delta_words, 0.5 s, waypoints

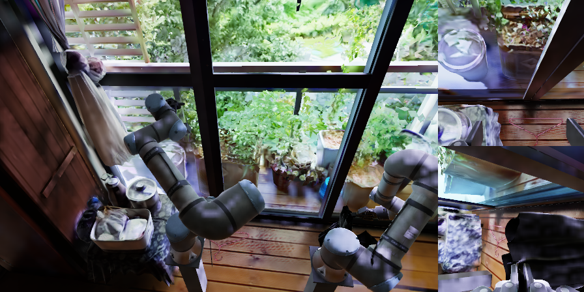R 673 1339 843, -81 50 29, 53 85 1, 9. L -256 793 981, 8 89 45, 99 -2 -14, 88. Camera 1703, -5 67 74, 100 7 0

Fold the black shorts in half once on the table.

R right 33 down 16 near 4 tipaway 1 tipleft 4 close 9
